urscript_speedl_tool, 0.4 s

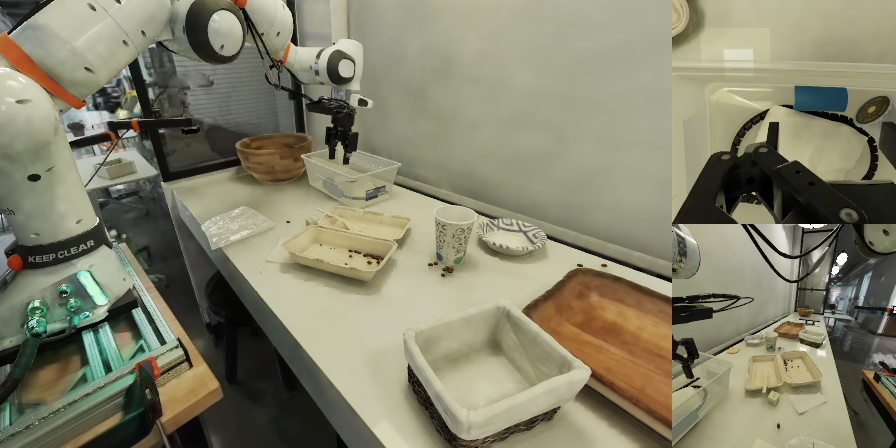R -7 305 1053, -15 98 -10, -58 0 82, 76. Camera 430, -2 45 89, 100 5 0

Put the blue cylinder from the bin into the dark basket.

speedl(in_tool([-0.005, 0.001, 0.037, 0.00, 0.00, 0.00]), a=5)
rq_move(38)
